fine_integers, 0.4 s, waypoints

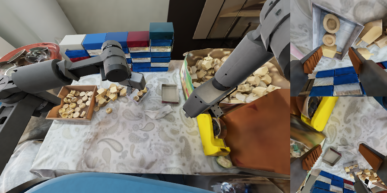R 383 -135 200, -1 0 -100, -64 77 1, 68. L 535 130 80, 22 -6 -97, 21 98 -1, 47. Base. Head 7 60. Camera 227 9 541, 49 11 -87, 13 -99 -5
38313,-13476,20004,10600,-29516,-104,6800,53488,12998,7990,3008,29010,-528,4677,0,0,0,1287,10486

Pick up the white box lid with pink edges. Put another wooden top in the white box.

38307,-13495,20010,10592,-29509,-122,6170,52556,18911,9700,-8971,28517,488,4744,-1,2,1,1277,10490
